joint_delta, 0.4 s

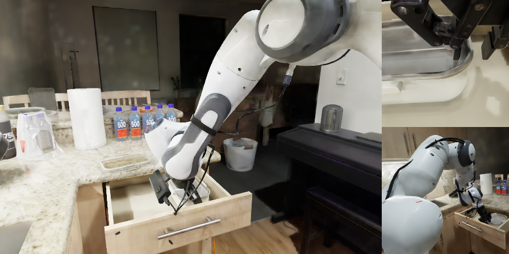R joints 13 44 3 -98 -38 131 141, 634 89 -100, 4 -44 -90, -99 8 -9, 35. Camera 1 427 358, 87 -43 -24, -45 -89 -1

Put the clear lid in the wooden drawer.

R500498502506504495497501
